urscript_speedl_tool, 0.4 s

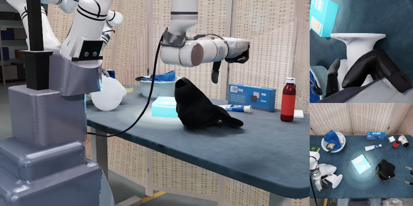R 215 109 1000, -3 73 68, 55 -55 62, 102, tips -11 68 146, -16 158 149, -24 77 90, -37 79 78, -57 77 76. L -248 226 1433, 56 83 -4, -81 53 -24, 99, tips 8 70 142, 17 159 149, 24 78 82, 34 88 69, 51 86 60. Camera 333, 0 21 98, 100 0 0

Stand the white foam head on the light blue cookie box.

speedl(in_tool([0.000, 0.000, 0.000, 0.00, 0.00, 0.00]), a=5) # right
rq_move(0) # right
set_thumb([0.000, 0.000, 0.000]) # right
set_index([0.000, 0.000, 0.000]) # right
set_middle([0.000, 0.000, 0.000]) # right
set_ring([0.000, 0.000, 0.000]) # right
set_little([0.000, 0.000, 0.000]) # right
speedl(in_tool([0.002, -0.002, 0.053, -0.02, 0.01, 0.00]), a=5) # left
rq_move(0) # left
set_thumb([0.000, 0.000, 0.000]) # left
set_index([0.000, 0.000, 0.000]) # left
set_middle([0.000, 0.000, 0.000]) # left
set_ring([0.000, 0.000, 0.000]) # left
set_little([0.000, 0.000, 0.000]) # left
